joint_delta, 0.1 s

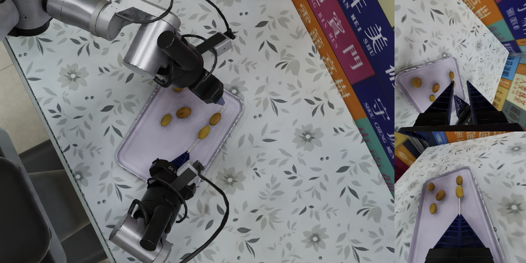R joints 7 -18 26 -117 -20 47 -84, 337 -55 35, 62 46 -64, 38 -89 -26, 2. L joints -52 40 -40 -95 60 67 17, 459 27 145, 33 -44 -84, 29 -80 53, 33. Camera 352 -67 1307, 3 4 -100, 89 -45 1

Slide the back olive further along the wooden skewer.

R492490514517506480519498 L500500500500500500500501
